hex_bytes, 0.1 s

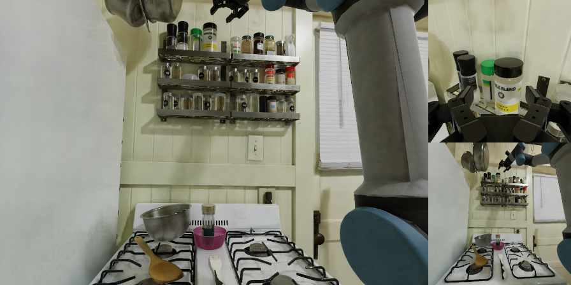R 17 -583 871, -60 19 78, 79 0 61, 73. Camera 294, 0 -8 100, 100 -2 0

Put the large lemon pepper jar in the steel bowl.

82F83184A800800800237
